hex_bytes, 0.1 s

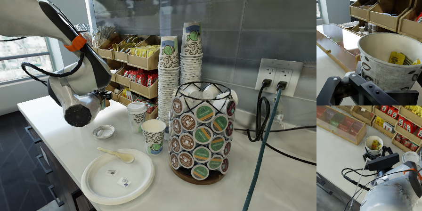R -287 293 770, -17 18 97, 98 -1 18, 78. Camera 447, -1 42 91, 100 2 0

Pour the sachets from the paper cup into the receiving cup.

7F58028048008008001CA
